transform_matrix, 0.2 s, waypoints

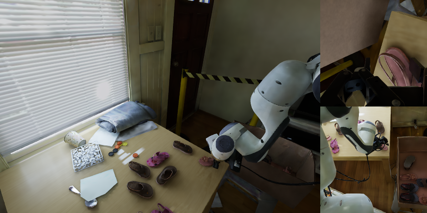R 531 78 31, 30 -47 -83, -46 69 -56, 64. Camera 176 702 754, 73 -45 -52, -51 -86 3
matrix: -0.835 -0.459 0.303 0.531 -0.550 0.689 -0.472 0.078 0.008 -0.561 -0.828 0.031; gripper: 0.064

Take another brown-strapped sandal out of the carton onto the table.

matrix: -0.837 -0.457 0.303 0.530 -0.548 0.691 -0.472 0.079 0.007 -0.561 -0.828 0.034; gripper: 0.063
